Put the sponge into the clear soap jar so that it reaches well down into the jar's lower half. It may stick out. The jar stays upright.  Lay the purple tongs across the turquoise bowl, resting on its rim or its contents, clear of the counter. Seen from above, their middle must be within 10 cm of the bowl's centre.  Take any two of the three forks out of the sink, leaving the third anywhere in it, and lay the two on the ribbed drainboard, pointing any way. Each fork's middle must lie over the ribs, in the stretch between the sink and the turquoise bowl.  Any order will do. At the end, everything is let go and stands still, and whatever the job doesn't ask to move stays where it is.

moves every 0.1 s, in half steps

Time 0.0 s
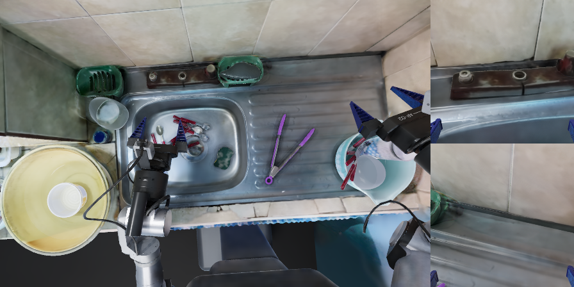C587 R596625287472556578594499535104e631628193 L464657278509526596600498492104e459651146

R486522485492510501500 L505500488489506504495
R470544471480522501500 L510500474476512509495
R469534475484514500500 L508486485485510508500e441488515
R469532478487512499495e520474504 L509484487486512507493e435486523
R468546469480522501495e525466511 L513494476478516510494
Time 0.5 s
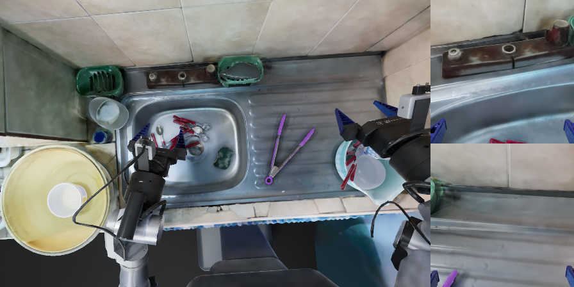C587 R590633281483566573598505518101e631626196 L466658272516543589598501482095e447649150

R473538473484514500500 L508488485485510508500
R473534476486512498500 L509488487485510508494
R470544471482522500500e501476535 L513492476479514508494
R469536475486514501500e512468526 L509486487488510508500
R476536476486512498500 L508488485485510508494
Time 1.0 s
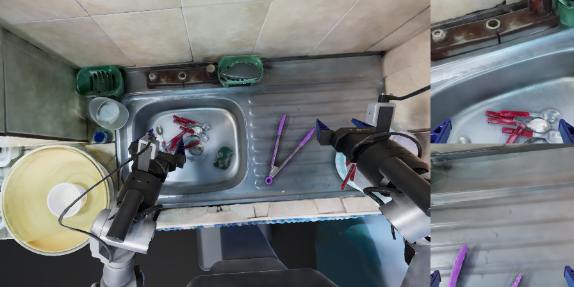C587 R584644274494576564600507501099e632621202 L468658266520559578596504472087e437646159

R468544469480520501500 L511494478478514510494
R470534476486514501500e490484536 L508488488486510507500
R472534478486514501494e498468536 L509490487486510507494
R471546469479522500494 L510492477478514510494
R476536476484514500500 L506490487485510508500
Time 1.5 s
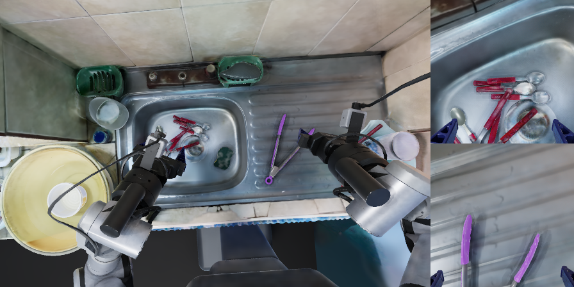C587 R576653267502585552598508484094e628617211 L471657260523573564592504462078e430641171

R479534479486514498500e490470536 L505490488486510507493e459460547
R470546471480522501500e482464545 L510496477476514509494e450444557
R479534479484514500500 L505494486484510510500
R479532479486514498495 L508494488486510507494
R474536475484518500495 L509496481482512505494e470450543
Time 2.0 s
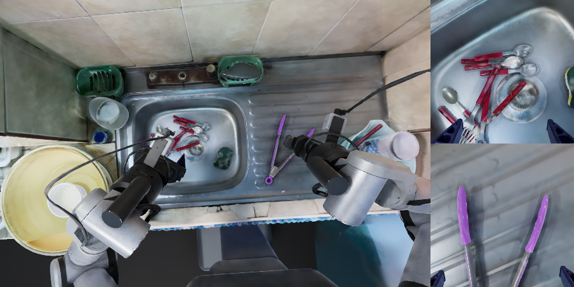C587 R570662261508591540595505468092e624613219 L472657255524584549588503453070e423633182

R473536476484516500500 L506492487485510508500e464440541
R486518488492508501500 L502496494492506506500
R491514489494506500500e497480513 L504496493493506505494
R488518489492508501500e497476516 L502496491492504503494e480458520
R489518491493508499500 L504496495492504503500e474448520
